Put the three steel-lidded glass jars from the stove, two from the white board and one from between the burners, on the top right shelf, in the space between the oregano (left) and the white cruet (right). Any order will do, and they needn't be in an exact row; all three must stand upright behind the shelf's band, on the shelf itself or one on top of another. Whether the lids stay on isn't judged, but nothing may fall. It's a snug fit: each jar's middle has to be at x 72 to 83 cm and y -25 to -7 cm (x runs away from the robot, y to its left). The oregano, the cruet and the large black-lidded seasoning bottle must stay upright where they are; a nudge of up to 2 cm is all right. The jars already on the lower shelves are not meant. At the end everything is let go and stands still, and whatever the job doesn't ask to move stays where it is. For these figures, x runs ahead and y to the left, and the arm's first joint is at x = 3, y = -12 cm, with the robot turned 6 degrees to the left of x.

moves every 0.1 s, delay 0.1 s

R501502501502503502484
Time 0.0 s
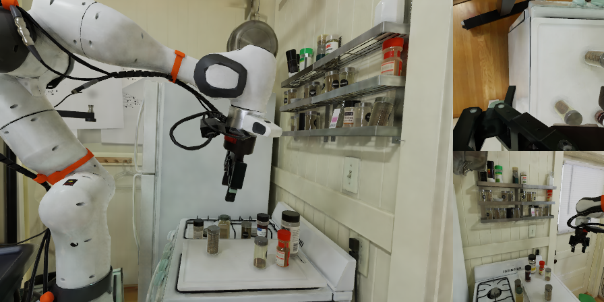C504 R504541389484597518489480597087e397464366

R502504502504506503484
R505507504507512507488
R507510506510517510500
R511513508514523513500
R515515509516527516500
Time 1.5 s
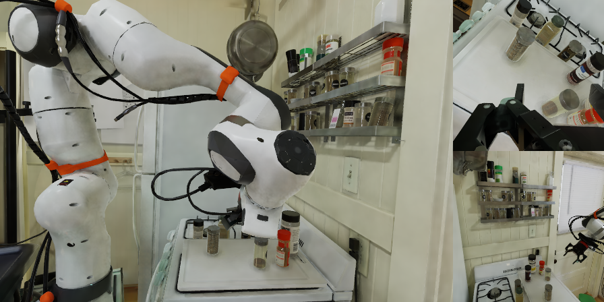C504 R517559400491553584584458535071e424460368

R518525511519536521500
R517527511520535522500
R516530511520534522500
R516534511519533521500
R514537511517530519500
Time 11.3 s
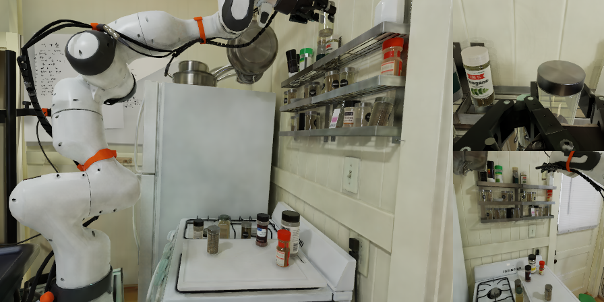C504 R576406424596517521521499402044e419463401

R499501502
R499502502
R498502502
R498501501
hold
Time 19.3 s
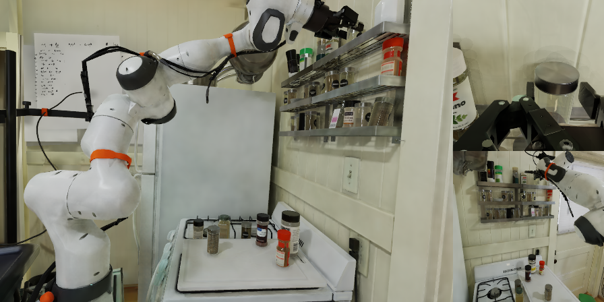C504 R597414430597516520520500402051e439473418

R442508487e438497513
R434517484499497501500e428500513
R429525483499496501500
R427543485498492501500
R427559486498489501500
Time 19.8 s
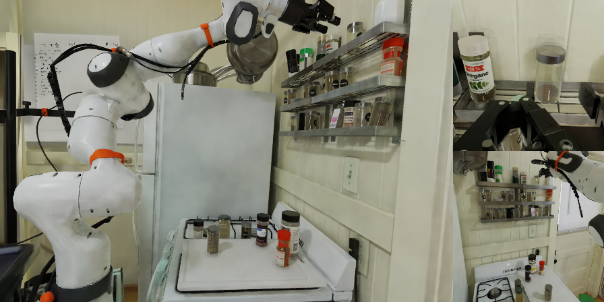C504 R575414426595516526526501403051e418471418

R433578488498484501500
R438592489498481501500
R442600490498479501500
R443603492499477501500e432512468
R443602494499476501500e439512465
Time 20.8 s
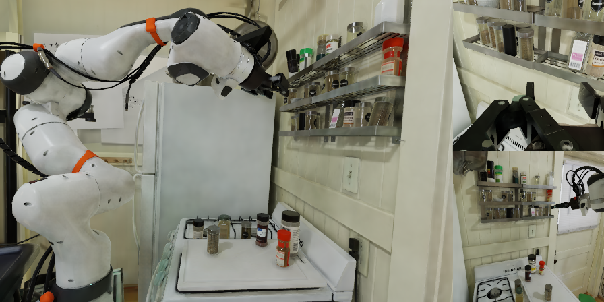C504 R540472421570521569570500429051e380476404

R441593502502474498500
R442593503501474499500e489497465
R441594504501474499500e498492464
R442593505501473499500
R444593506501473499500
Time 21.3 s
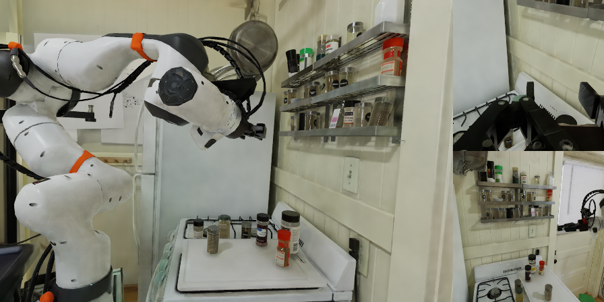C504 R521505418546521586588500453051e377475395

R446593505501473500500
R451593507502474500500
R455592509502475500500
R462591512503479500500
R468591515503482501500
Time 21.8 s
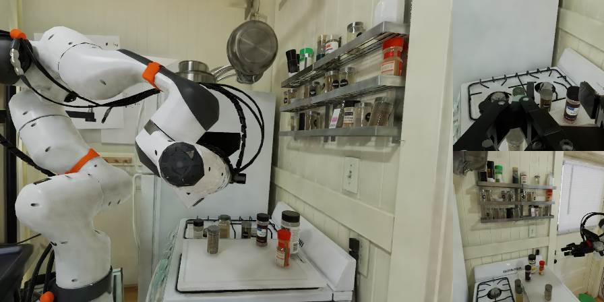C504 R504538417520523595598499480051e390467386

R475589517503486501500
R480588519503489501500
R486582518502492500500
R491574518501494500500
R496558517501496500500
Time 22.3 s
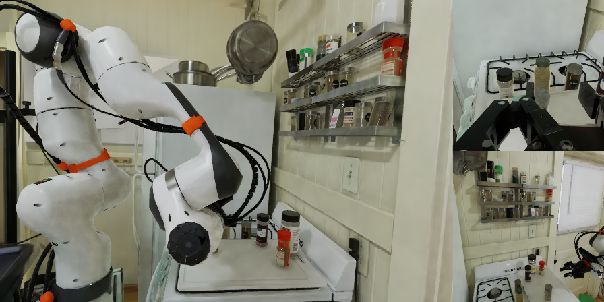C504 R497567421508521597600500492051e418460377

R498545515500497500500
R498530513
R497519510
R495511509
R494508509
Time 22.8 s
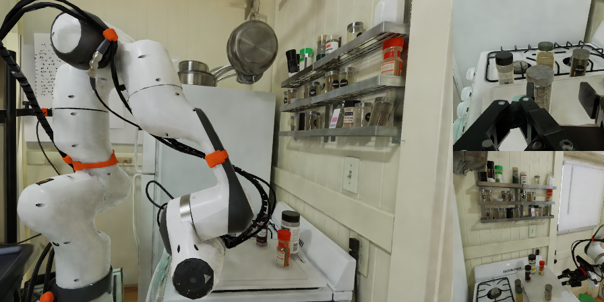C504 R498579423506520598600501493051e436461373

R493507509
R493507509
R493506508
R493505506
R495503502
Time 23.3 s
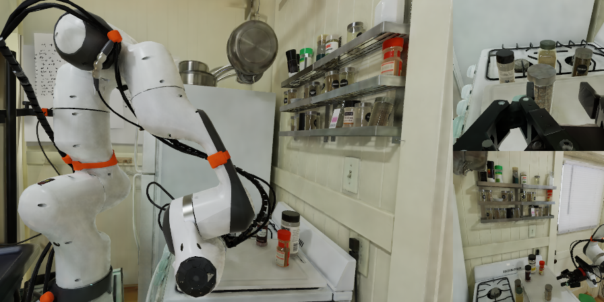C504 R497580425505521598600500495051e437461373

R497502500
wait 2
R501499498
R501499498
R501499499
hold
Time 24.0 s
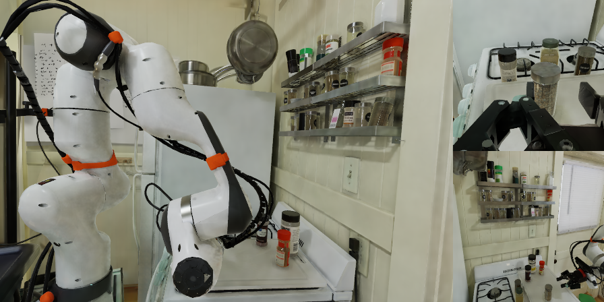C504 R496581425505521598600500495051e437461374

hold
hold
R500503505500500500519
R500507511500500500519
R499514521500500500516
R497521529500499500506
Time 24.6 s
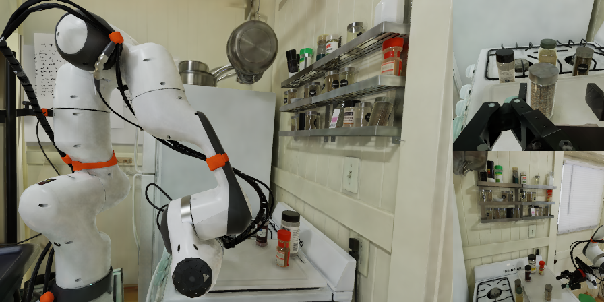C504 R497581426506521598600500494068e438462374

R496523534
R497523535
R498520532
R500517530
R503513526
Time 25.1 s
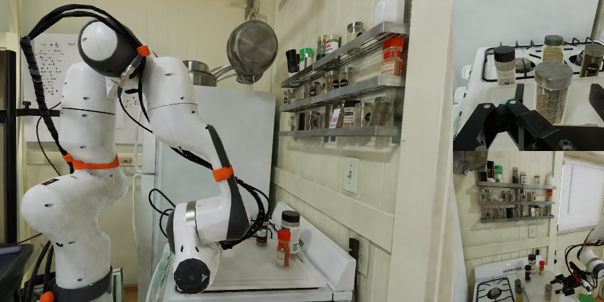C504 R495588438507520598600500493071e446463376

R504511523
R504508516
R503506510
R503504506
R503503504
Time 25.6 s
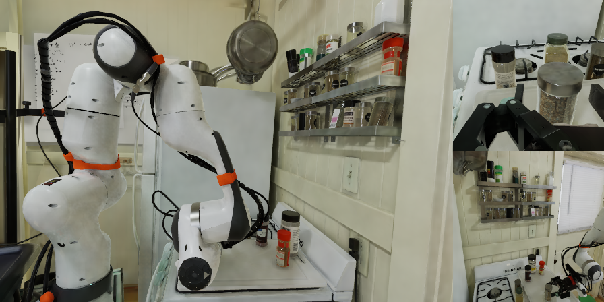C504 R496590443506520598600500494071e449465378

R502502504
R501502503
R500501502
hold
hold
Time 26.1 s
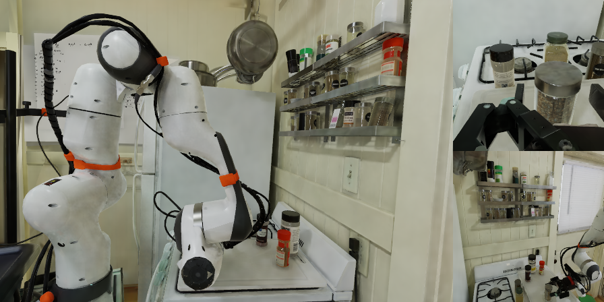C504 R496591444505521598600500495071e450465378

hold
hold
R500500499500500500460
R500500499500500500460
R499500499500500500460
R499500499500500500460
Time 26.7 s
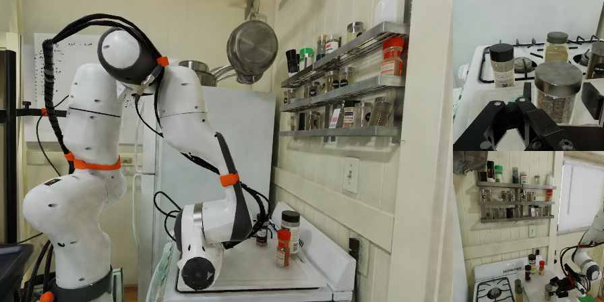C504 R496591444505521598600500495052e451465378

R500500499500500500460
R499500499500500500460
R499500499500500500460
R499500499500500500460
R499500499
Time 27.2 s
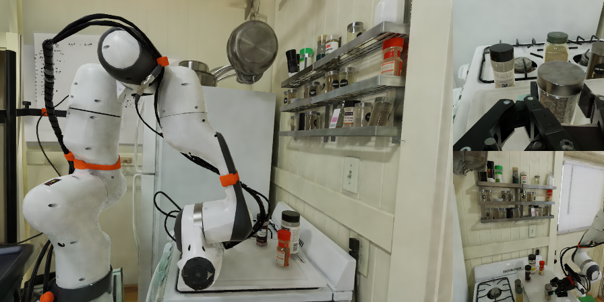C504 R496591444505521598600500495044e449465378

R499500499
R499500499
R499500499
R499491499
R499483499
R499465499
R499448499
R498427500
R495413500
R496403500500502500490
R496400500500504500490
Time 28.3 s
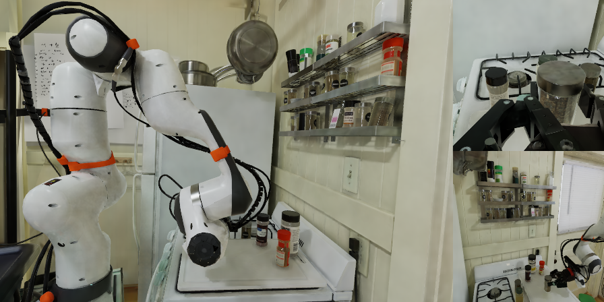C504 R501572444507521598600500493044e427461380

R501399499500507500490
R505401498500510500490
R514404497500514501490
R523408497500518501490e410535502
R530408498500521501490e427534502
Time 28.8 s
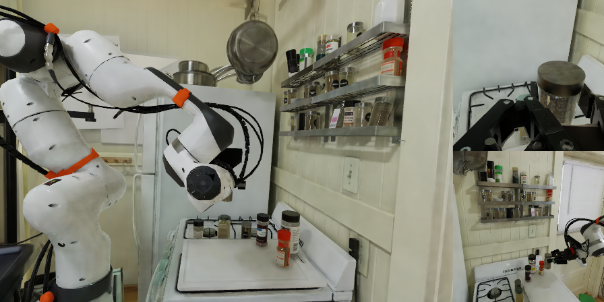C504 R507541443518520596598499482044e394465381

R534407499501521500490
R537407500501521500490
R539408500502522501490
R541409500502522501490
R542409500502522501490
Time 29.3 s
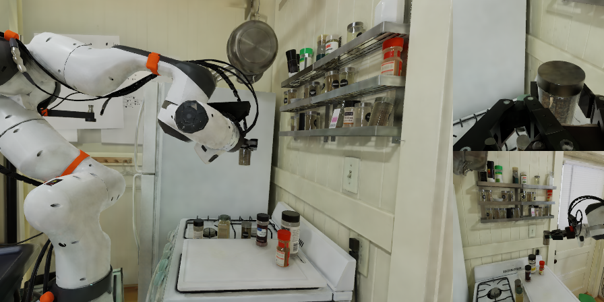C504 R523505441547520586588497453044e376474384

R544410498502522501490
R546410497503522501490
R548411497502522501490e523489523
R550413497501521502490e531484523
R553413499501521502490
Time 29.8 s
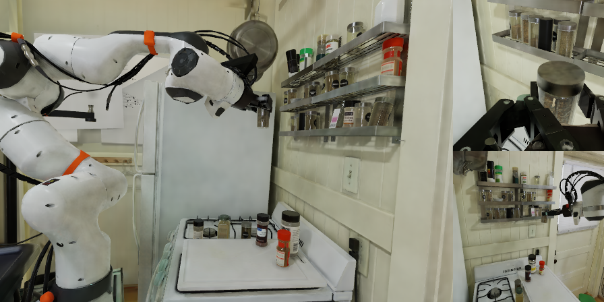C504 R535475439568518572573497432044e376475390

R556413499502521502490
R559412499502521502490
R559412498503521502490
R559411498503521501490
R559410497503521500490
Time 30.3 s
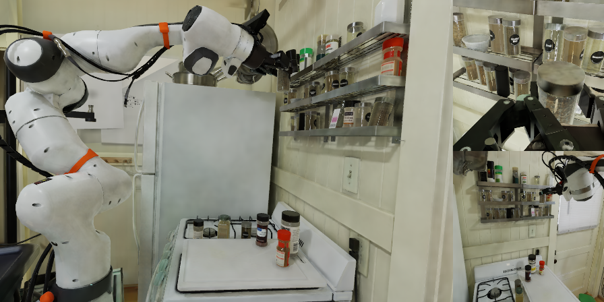C504 R553441438586519548549497413044e390470401

R559414499503519500490
R558418501504516500490
R554429503504511500490
R550439504504506501490
R540454503504502501490
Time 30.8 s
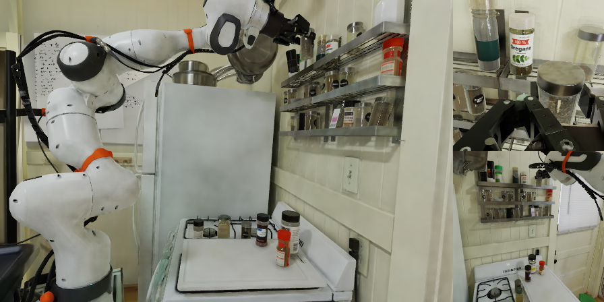C504 R569417439594517529530496405044e409467410

R531463501504500502490e550497497
R519474500503499502490e534499498
R510483499502499502490
R504490501503499502490
R502494502503498502490
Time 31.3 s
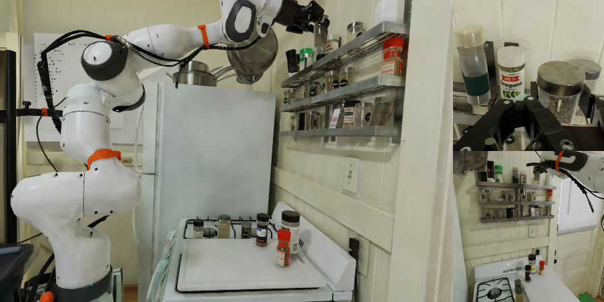C504 R578407439595516527528497404044e423466410

R502496501503499503490
R503497500502499503490
R503497499
R502498499
hold
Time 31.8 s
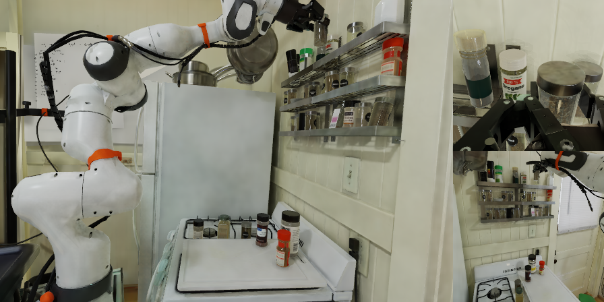C504 R578406440594517528529499404044e424466410

hold
hold
hold
hold
hold
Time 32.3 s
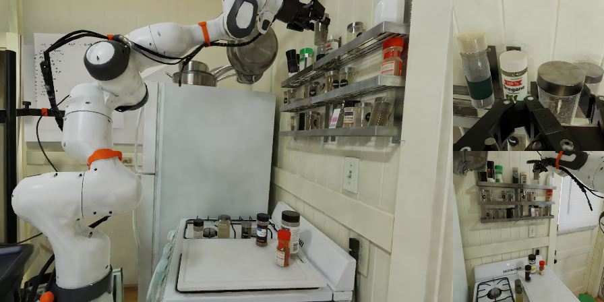C504 R578406440594518529530500404044e425466410

hold
R507501501
R515501504
R522500506
R527498506e531507506
R528495505e535509508
R528494506
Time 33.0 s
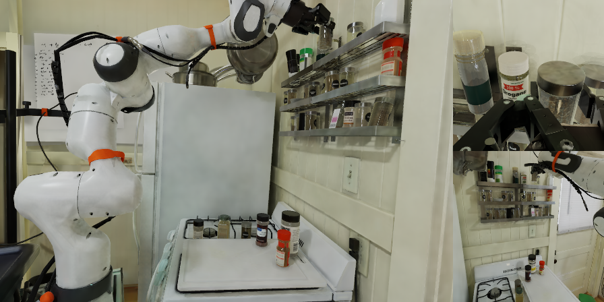C504 R585408442594518530530501405044e431467410

R525497507
R523501509
R516506507e518513516
R511510506e508512519
R506512504498502498490
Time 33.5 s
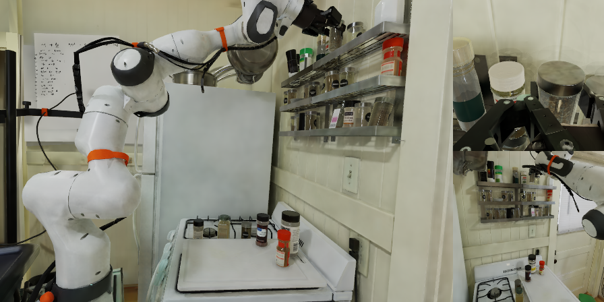C504 R593409444593518531531503405044e441470412

R502513503497502498490
R501510499497502498490
R500509497497502497490
R499508496497502497490e492506515
R498508496498502497490e492507517
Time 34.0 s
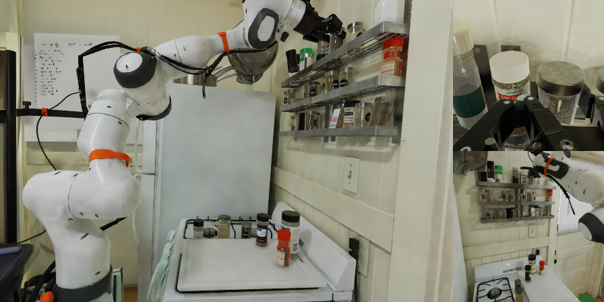C504 R595413446593519532532503405044e441472415

R498509496497503497490
R498511497497503497490
R498511498497503498490
R497507496497502498490
R498503495498502497490
